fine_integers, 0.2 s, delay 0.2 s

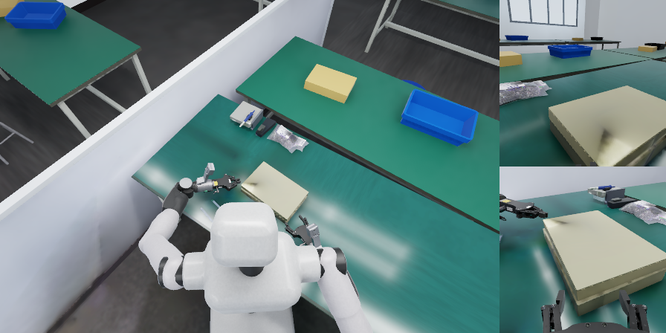R 265 -218 71, 88 40 -26, 41 -91 -3, 70. L 497 37 68, 22 -95 -22, -97 -24 6, 10. Camera -154 14 1256, 53 -3 -85, -5 -100 0
26540,-21763,7140,-22511,-4511,-17135,6992,49651,3688,6802,15809,-11781,11989,1035

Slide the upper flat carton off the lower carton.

28246,-22647,7898,-23351,-5687,-14391,7040,50696,2436,7203,18157,-10679,11288,0
